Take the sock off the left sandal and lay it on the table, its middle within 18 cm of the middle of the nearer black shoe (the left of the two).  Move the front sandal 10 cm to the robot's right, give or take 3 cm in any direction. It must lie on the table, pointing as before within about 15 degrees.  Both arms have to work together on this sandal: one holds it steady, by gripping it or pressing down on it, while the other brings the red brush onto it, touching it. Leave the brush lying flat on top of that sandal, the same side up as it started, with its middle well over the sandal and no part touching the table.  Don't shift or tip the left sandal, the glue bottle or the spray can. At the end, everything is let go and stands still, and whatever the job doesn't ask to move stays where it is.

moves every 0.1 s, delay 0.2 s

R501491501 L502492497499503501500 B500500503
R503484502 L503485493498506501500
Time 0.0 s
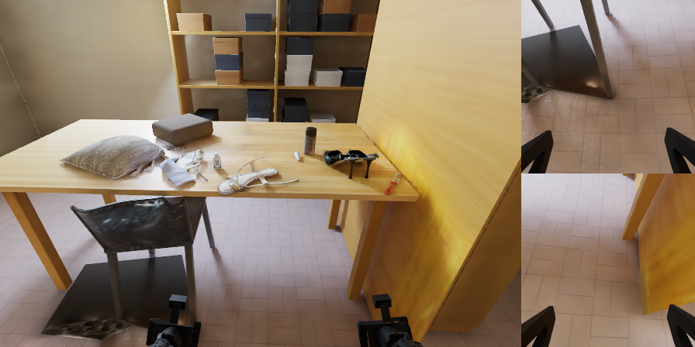C529 R585690365509563578599486500090e575657214 L439690365492563577599515498089e447656215 E500529

R506469504500500501500 L504470489497511503500
R508458506500500502500 L504462485496514504500
R511446509501501502500 L503455481495516506494
R511441510501500502500 L504451481495517506494
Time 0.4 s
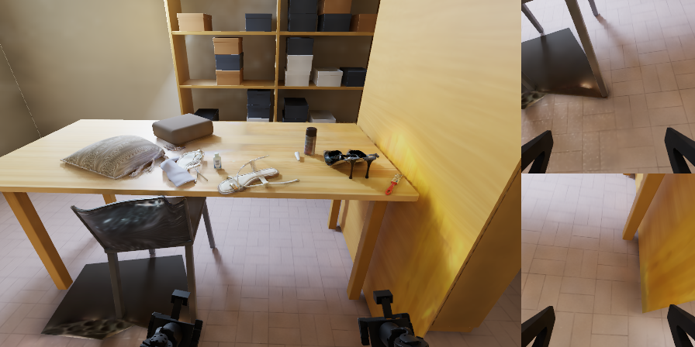C529 R585684365508564577599487500090e576657215 L443682363500566575598516486089e440655214 E500529

R509440510501500503500 L505448481496519507494
R510441509 L506446481496520507500e438466502
R513441509500500501500e604451518 L508443479496521508495e459463501
R514438508498499501500e619440523 L506439480497519510500e515487505
